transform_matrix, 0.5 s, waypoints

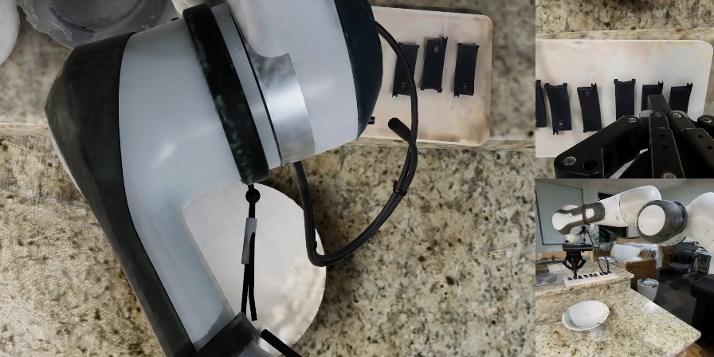R 742 253 162, 2 0 -100, 6 100 0, 2. Camera 554 222 803, 12 1 -99, 3 -100 -1
matrix: -0.998 0.056 0.017 0.742 0.056 0.998 -0.002 0.253 -0.017 -0.001 -1.000 0.162; gripper: 0.002

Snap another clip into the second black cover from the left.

matrix: -0.999 0.052 0.016 0.739 0.052 0.999 -0.003 0.252 -0.016 -0.002 -1.000 0.161; gripper: 0.001
